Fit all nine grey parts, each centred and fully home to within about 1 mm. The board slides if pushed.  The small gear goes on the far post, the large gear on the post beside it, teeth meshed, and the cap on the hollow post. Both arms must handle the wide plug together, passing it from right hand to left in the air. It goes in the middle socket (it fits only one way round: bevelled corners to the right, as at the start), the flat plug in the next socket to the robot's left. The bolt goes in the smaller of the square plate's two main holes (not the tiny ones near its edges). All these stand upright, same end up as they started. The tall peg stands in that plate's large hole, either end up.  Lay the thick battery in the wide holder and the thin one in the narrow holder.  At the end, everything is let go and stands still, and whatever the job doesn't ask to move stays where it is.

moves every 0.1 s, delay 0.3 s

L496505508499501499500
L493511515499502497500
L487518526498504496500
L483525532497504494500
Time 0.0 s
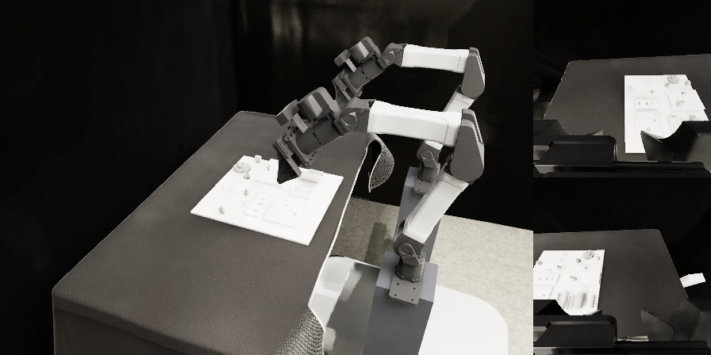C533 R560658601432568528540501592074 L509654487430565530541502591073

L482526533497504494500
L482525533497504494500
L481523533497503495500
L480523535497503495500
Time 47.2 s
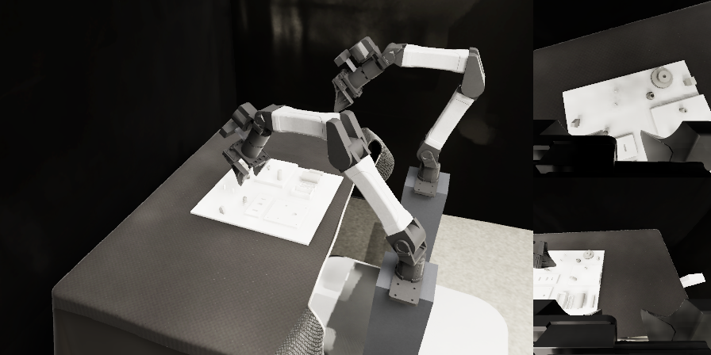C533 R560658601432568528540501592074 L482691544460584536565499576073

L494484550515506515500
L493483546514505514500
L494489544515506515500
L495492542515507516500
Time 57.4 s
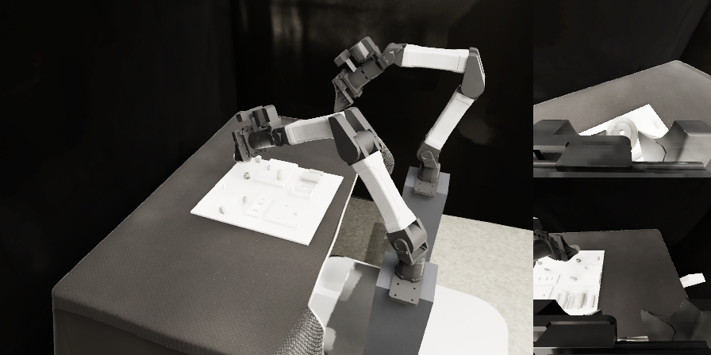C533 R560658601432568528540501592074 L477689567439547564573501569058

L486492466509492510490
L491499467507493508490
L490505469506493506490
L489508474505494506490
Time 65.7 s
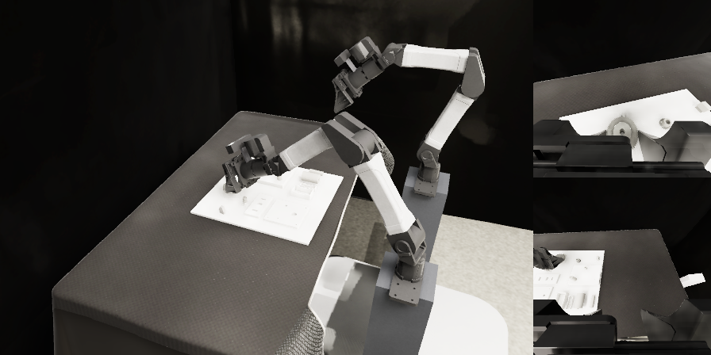C533 R560658601432568528540501592074 L470701545432549555562499578058

L503517499496500496490
L503516498496500497490
L503516498496500497490
L503516498496500497490
L503516498496500497490
L505510496496500497490
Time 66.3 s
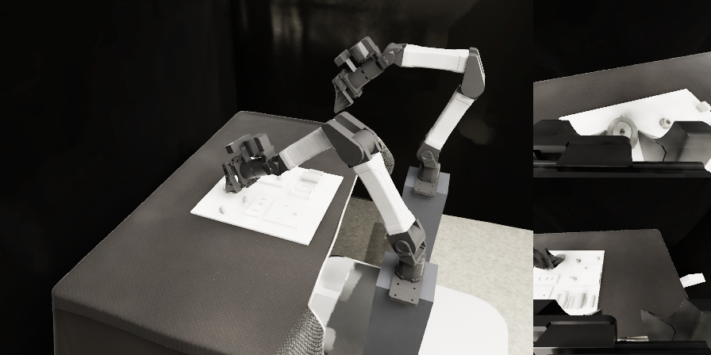C533 R560658601432568528540501592074 L470701545433550554562499578058

L507504494496499497490
L507505494496499497490
L507505494496499497490
L507508494496499497490
L507510494496499497490
L506512495496499497490
L505514496496499497490
L504516496496499497490
L502517497496499497490
L502517498496499497490
L501517499496499497490
L501517498496499498490
L501517498496499498490
L501517498496499498490
L501517498496499498490
L501517498496499498490
L501516499496499498490
L500504499
hold
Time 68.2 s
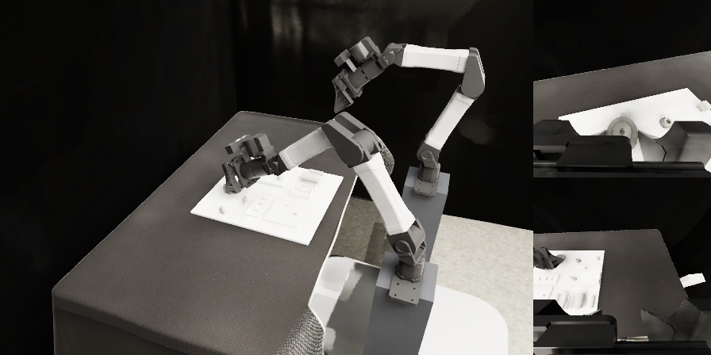C533 R560658601432568528540501592074 L470703545433551554562499578058

L500501499
L500501499
L500502498
L500502498
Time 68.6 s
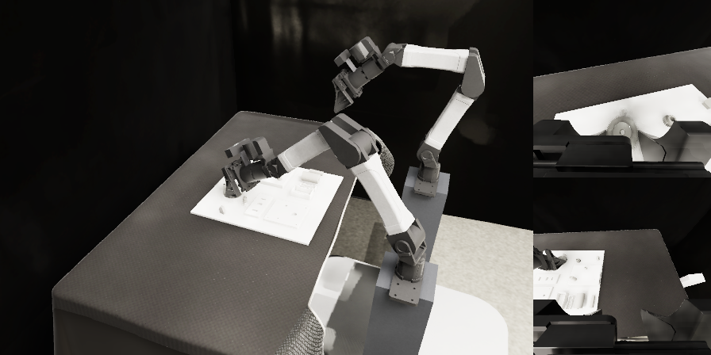C533 R560658601432568528540501592074 L470705545433553553562500578058

L501502499
hold
hold
hold
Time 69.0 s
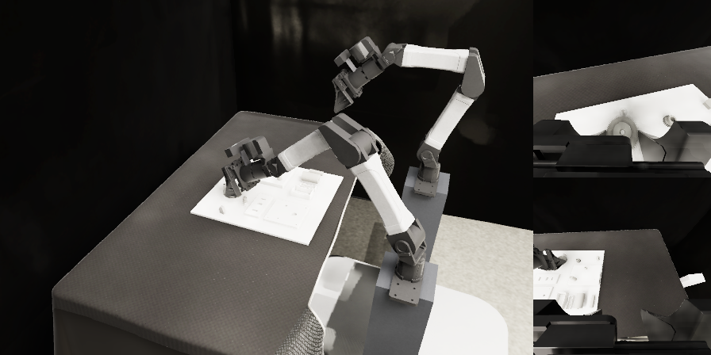C533 R560658601432568528540501592074 L470705545433553552562501579058

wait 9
L500500500
L500498500
L500498500500500500515
L500498500500500500515
L500498500500500500512
L499495502
L499495502
L498495501
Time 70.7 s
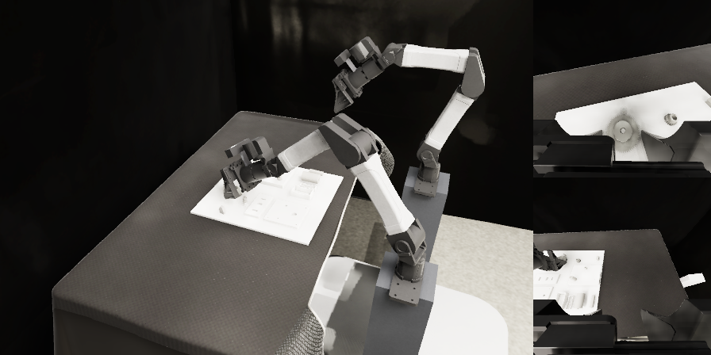C533 R560658601432568528540501592074 L470706544433554551562502579074

L499496501
L499496501
L499487501
L500478500
L502469501
L503459501
L506454507502501501500
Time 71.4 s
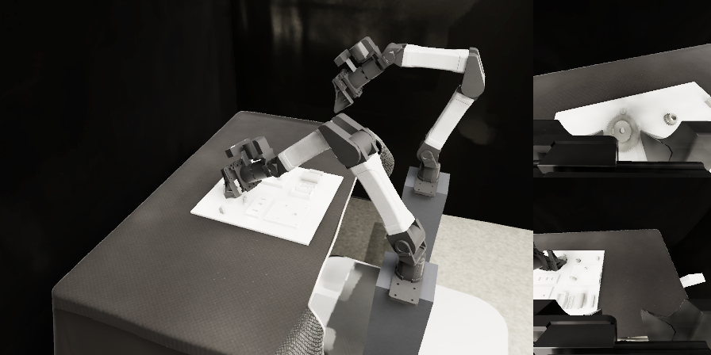C533 R560658601432568528540501592074 L470706544433554551562502579071

L506447514503502502500
L511446528501505501500
L517450538499508498500
L524459544498511496500
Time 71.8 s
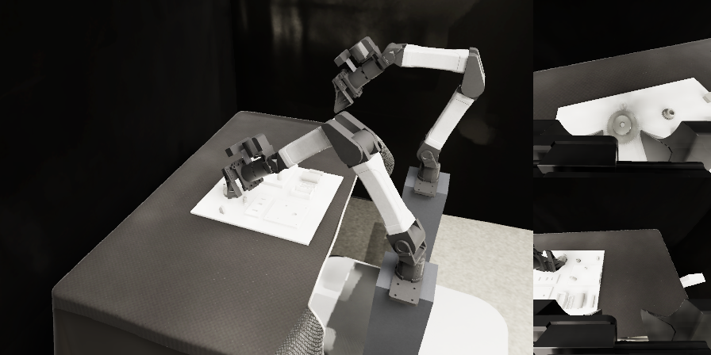C533 R560658601432568528540501592074 L473705543436559549562502579071

L526473541496511494500
L525494531494509492500
L519509516494506492500
L517514511494505492464
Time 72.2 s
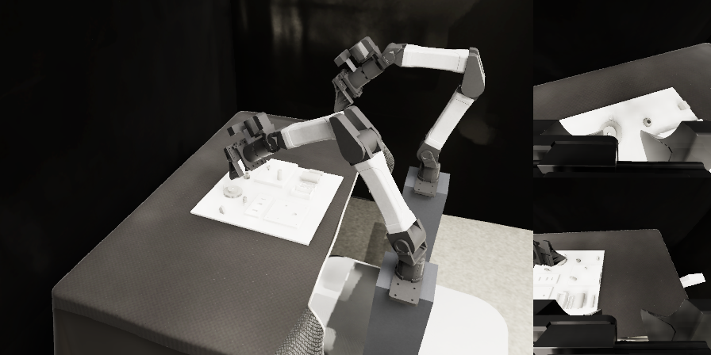C533 R560658601432568528540501592074 L476689555441560553568502573071

L515508511496505494464
L511498516499505497477
L507491516502504499500
L506491517503504500509
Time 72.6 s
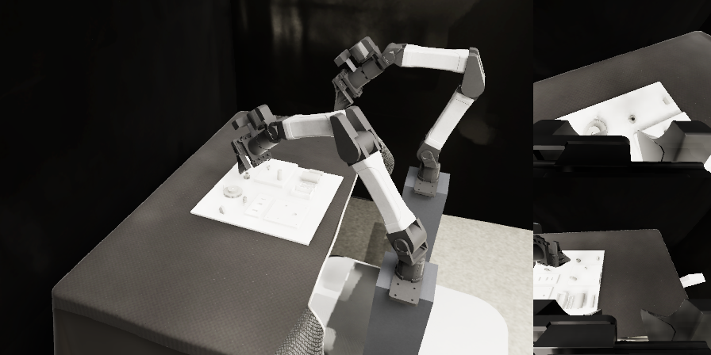C533 R560658601432568528540501592074 L481694558448569550571502570048

L505494516504503501500
L504498515504502501500
L503500515504502501500
L503502515504502502500
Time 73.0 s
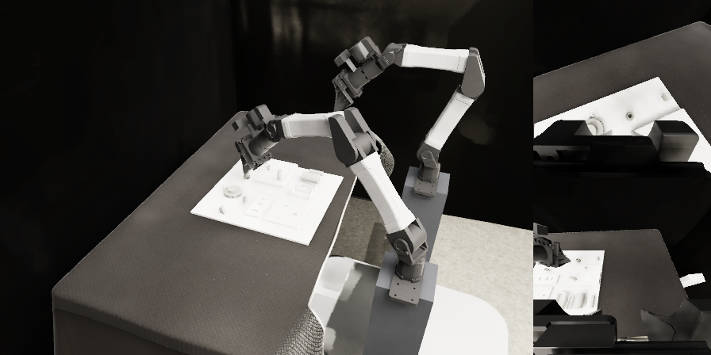C533 R560658601432568528540501592074 L483695559451572549572502569036

L503502515504502502500
L502499514504501502500
L501496513505501502500
L500494513505501502500
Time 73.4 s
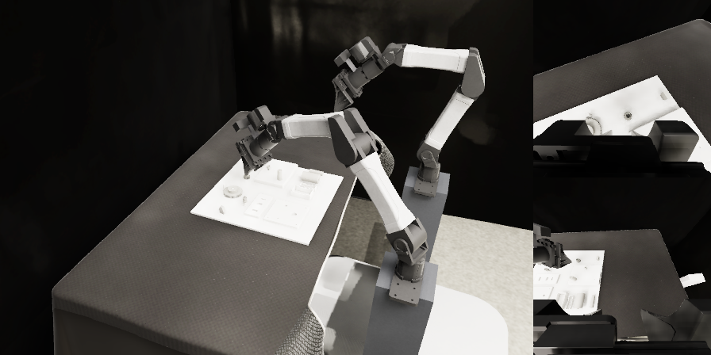C533 R560658601432568528540501592074 L484697560452573549573502569036

L499493512505501502500
L499493512505501502500
L499494511504501502500
L500495509503501502500
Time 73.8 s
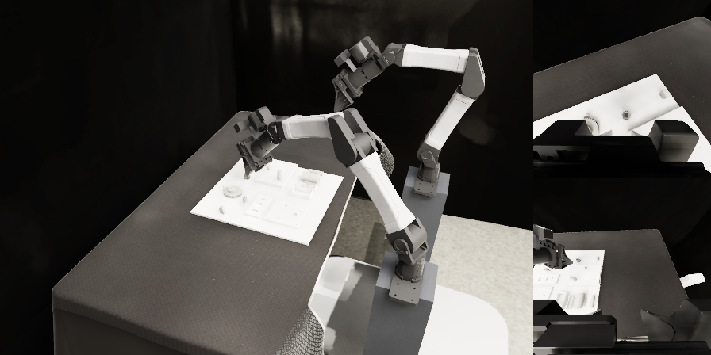C533 R560658601432568528540501592074 L484698561452573549573502568036

L500497506
L500499503
hold
hold
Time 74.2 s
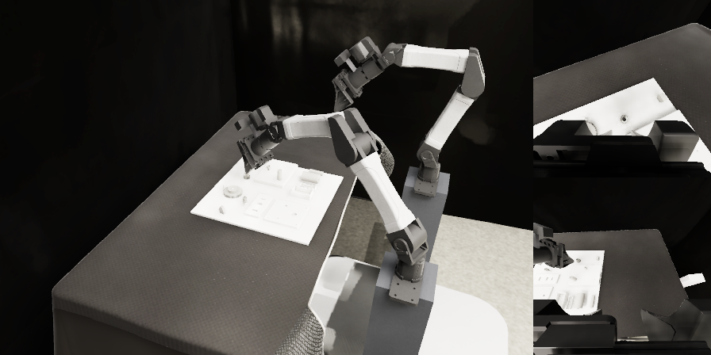C533 R560658601432568528540501592074 L484696563451570552574501568036

L500501498
L500501498
L500501498
L500501498
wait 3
L497506503
L495509507
L492511510501500499500
L492505509
L493499508
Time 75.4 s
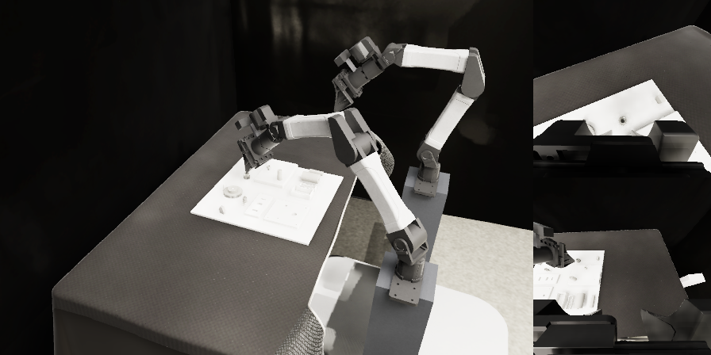C533 R560658601432568528540501592074 L484698564452570552574501567036

L494494508
L493493509
L492496509
L492499508
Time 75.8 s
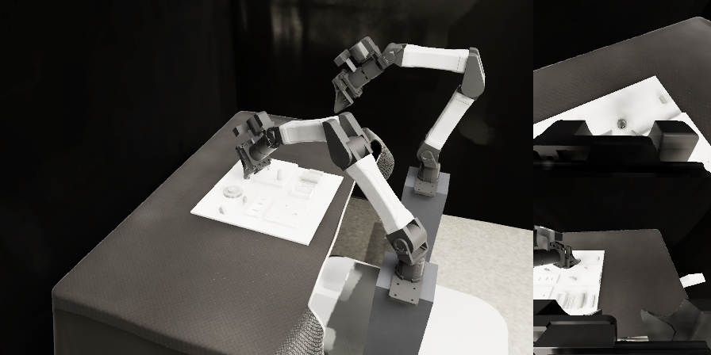C533 R560658601432568528540501592074 L483703566453571552574500567036

L494500507
L496498504
L497494504
L497491503
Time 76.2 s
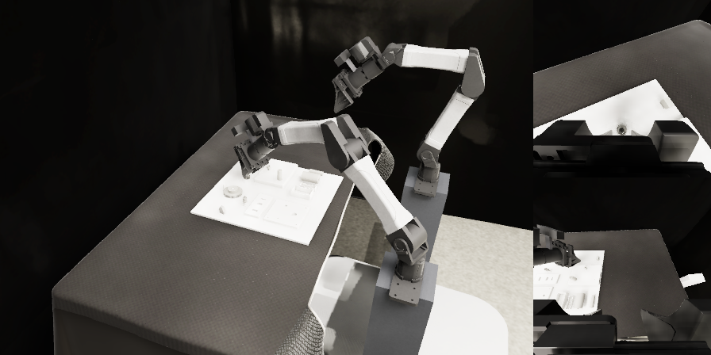C533 R560658601432568528540501592074 L481704568452571552574500567036

L497491504
L497492503
L497492503
L498493502
L499496501
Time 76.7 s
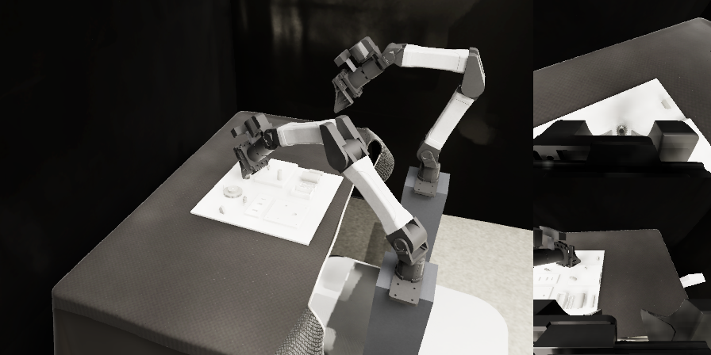C533 R560658601432568528540501592074 L481705568452571552574500567036

hold
hold
L501502499
hold
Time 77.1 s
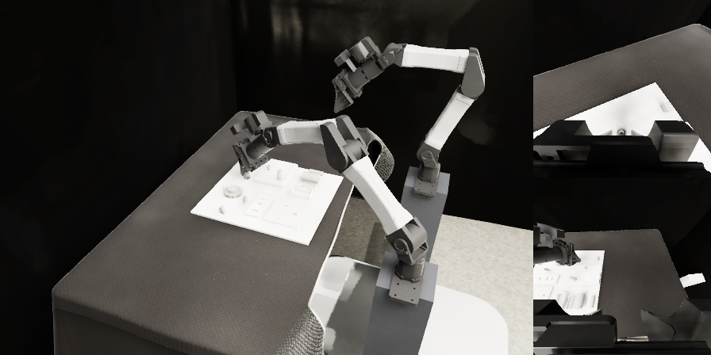C533 R560658601432568528540501592074 L480702569451569553574500567036

hold
hold
L500501500499500500470
L500501500499500500470
L500501500499500500483
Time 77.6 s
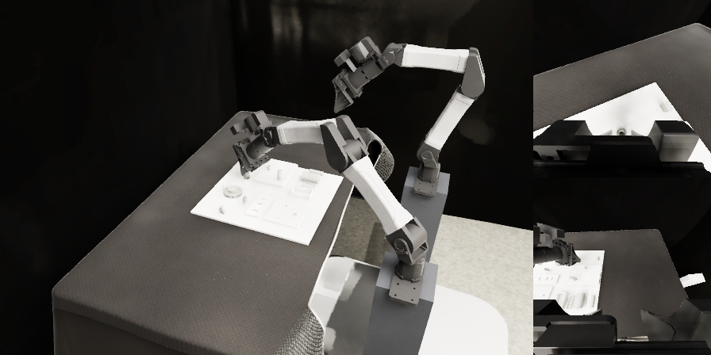C533 R560658601432568528540501592074 L480702569452569553574500567036

L500500499500500500494
L500500499500500500494
L500500499500500500494
hold
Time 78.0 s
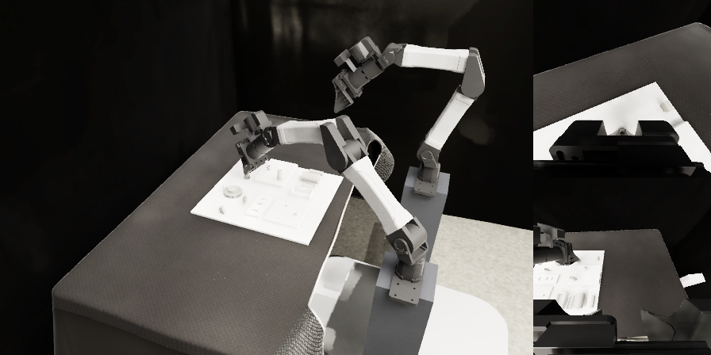C533 R560658601432568528540501592074 L480703569452570553574500567013

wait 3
L500490500
L500480500
L499468498
L496458497
L492459492502499503490
L489464486502498503490
L484473476504496505490
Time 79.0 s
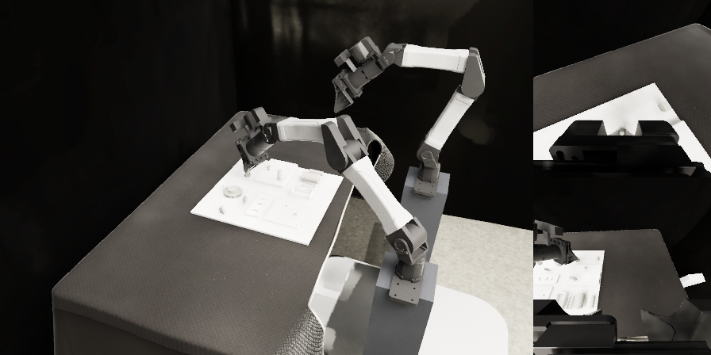C533 R560658601432568528540501592074 L480698569452570553574500567013

L479470470507493508490
L471468466511492513490
L463463470515491518490
L466460483515493518490
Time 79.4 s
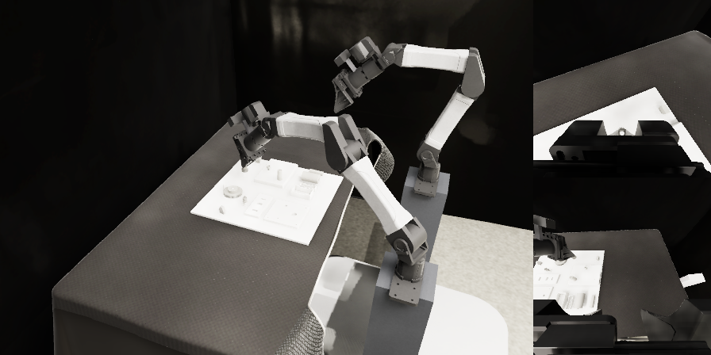C533 R560658601432568528540501592074 L478696563451571551572499570013

L468463489515493518490
L471465493515494518490
L476473492512495515490
L479477494510496512490
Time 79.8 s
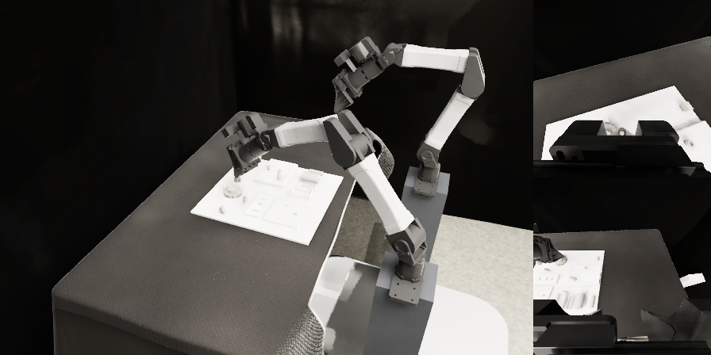C533 R560658601432568528540501592074 L472696553443564551566500575013

L479477494508497510490
L483476496507498508490
L489482498505499507490
L493487499504499505490
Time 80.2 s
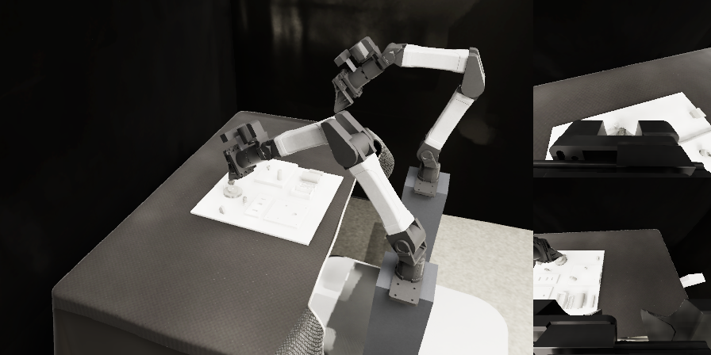C533 R560658601432568528540501592074 L468697551436556553564500577013

L496492500503500504490
L496494500503500504490
L495495500503500504490
L496497500503500504490
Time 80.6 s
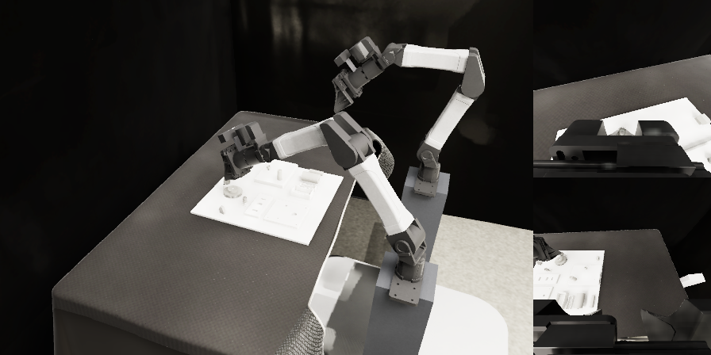C533 R560658601432568528540501592074 L465696550434553553563500578013

L495496500503499503490
L495495500502499503490
L495494500502500503490
L496494499502500502490
